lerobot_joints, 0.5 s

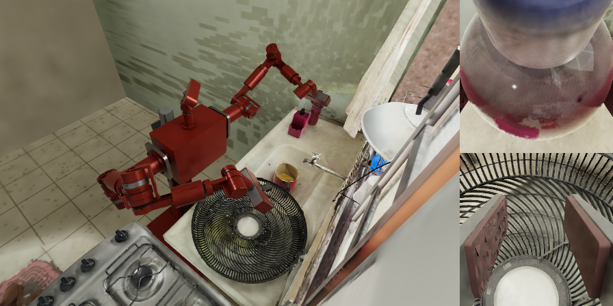R joints 29 91 -14 -64 122 56 -1, 497 17 191, 27 51 -82, 89 -46 1, 32. L joints 105 -35 75 103 97 96 -111, 299 811 177, -1 68 -73, 100 1 -1, 62. Torso joints 570. Base. Head 42 34. Camera 739 -484 997, -48 52 -71, 74 68 0
{"right_j1.pos": 29.2, "right_j2.pos": 91.1, "right_j3.pos": -13.7, "right_j4.pos": -64.1, "right_j5.pos": 122.4, "right_j6.pos": 56.2, "right_j7.pos": -0.8, "right_grip.pos": 34, "left_j1.pos": 104.8, "left_j2.pos": -35.1, "left_j3.pos": 75.5, "left_j4.pos": 102.6, "left_j5.pos": 97.4, "left_j6.pos": 96.1, "left_j7.pos": -110.6, "left_grip.pos": 66, "t1.pos": 569.5, "forward.pos": 0.0, "left.pos": 0.0, "turn_left.pos": 0.0, "pan.pos": 42.0, "tilt.pos": 34.0}

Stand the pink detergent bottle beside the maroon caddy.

{"right_j1.pos": 29.2, "right_j2.pos": 91.1, "right_j3.pos": -13.7, "right_j4.pos": -64.1, "right_j5.pos": 122.4, "right_j6.pos": 56.2, "right_j7.pos": -0.8, "right_grip.pos": 34, "left_j1.pos": 98.9, "left_j2.pos": -30.9, "left_j3.pos": 79.8, "left_j4.pos": 106.5, "left_j5.pos": 99.2, "left_j6.pos": 100.5, "left_j7.pos": -113.9, "left_grip.pos": 23, "t1.pos": 569.5, "forward.pos": 0.0, "left.pos": 0.0, "turn_left.pos": 0.1, "pan.pos": 41.9, "tilt.pos": 34.0}
